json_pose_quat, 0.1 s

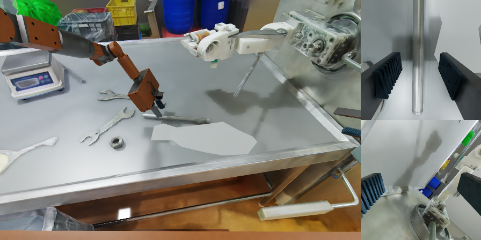R 418 -503 178, 79 37 -49, 15 65 74, 88. L 598 91 57, -6 -42 -91, -99 13 0, 46. Base. Camera 60 -1 567, 69 0 -73, 0 -100 0
{"right": {"position": [0.418, -0.503, 0.178], "rotation": [0.379, 0.245, 0.826, 0.337], "gripper": 0.088}, "left": {"position": [0.598, 0.091, 0.057], "rotation": [0.164, 0.645, -0.732, 0.143], "gripper": 0.046}, "base": [0.000, 0.000, 0.000]}

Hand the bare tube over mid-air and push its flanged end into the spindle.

{"right": {"rotation": [0.380, 0.245, 0.825, 0.338]}, "left": {"position": [0.599, 0.091, 0.055], "rotation": [0.164, 0.646, -0.732, 0.143]}}
